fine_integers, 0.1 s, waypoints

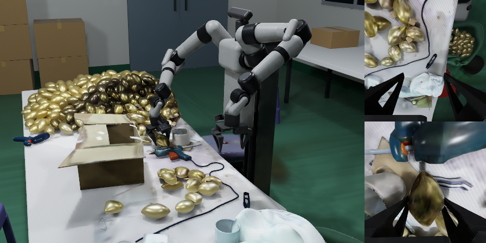R 352 -70 30, -23 6 -97, 97 11 -22, 64. L 247 458 195, 0 2 -100, -100 -1 0, 89. Camera 910 1764 828, -32 -88 -34, -94 34 0
35234,-7036,3020,-19616,-21700,1602,6433,24682,45758,19503,-22173,22015,193,8905

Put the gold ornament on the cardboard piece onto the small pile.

36175,-7376,7020,-19509,-21813,1663,5786,24661,45863,19520,-22274,22040,222,8905
